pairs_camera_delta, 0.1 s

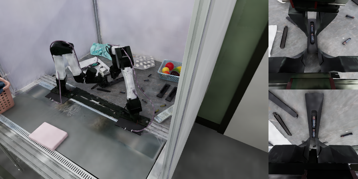R -165 -101 1457, 3 71 70, 58 56 -60, 20. L -213 -50 1452, 76 -5 64, 57 52 -64, 44. Camera 902, 0 -77 -64

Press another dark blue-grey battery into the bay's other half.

R: position x=-1 y=-2 z=-2 rotation rx=+0.1 ry=-0.5 rz=+0.8 grip=-20 | L: position x=+0 y=+0 z=+0 grip=-44
